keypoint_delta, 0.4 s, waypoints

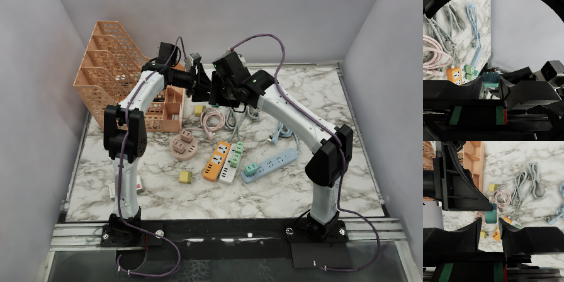R 22 715 565, -29 72 63, 95 30 9, 42. L 6 730 604, 95 32 1, 32 -95 3, 41. Camera 948, 0 87 50, 100 0 0

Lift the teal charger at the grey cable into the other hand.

R514478475493500495502498504 L499495490484553500508473493
